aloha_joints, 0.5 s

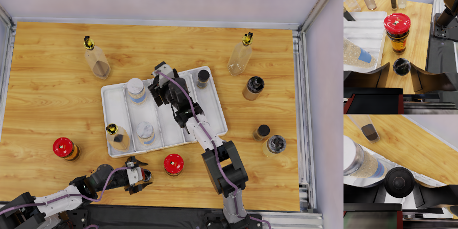R joints 27 117 74 12 -11 -6, 481 -37 77, 67 54 -51, 63 -78 0, 65. L joints -54 77 17 39 19 8, 160 -2 78, 25 -90 -35, -96 -27 -1, 62. Camera 17 -92 1465, 25 1 -97, 3 -100 0
[-0.939, 1.352, 0.297, 0.678, 0.328, 0.144, 0.68, 0.468, 2.047, 1.298, 0.206, -0.187, -0.102, 0.72]

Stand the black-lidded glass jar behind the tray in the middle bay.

[-0.947, 1.364, 0.271, 0.708, 0.320, 0.129, 0.64, 0.468, 2.056, 1.288, 0.227, -0.188, -0.099, 0.61]
